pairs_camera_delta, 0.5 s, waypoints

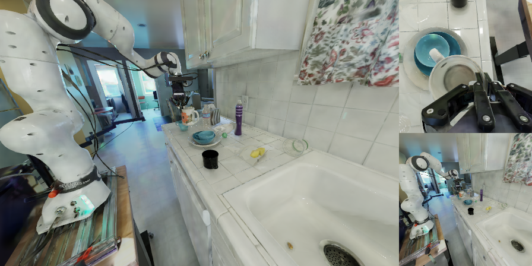R -108 -135 774, 19 98 -1, -93 17 -33, 9. Camera 585, -7 -92 -38

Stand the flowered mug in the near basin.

position x=+53 y=+24 z=-76 rotation rx=+0.8 ry=+0.8 rz=-1.2 grip=-9
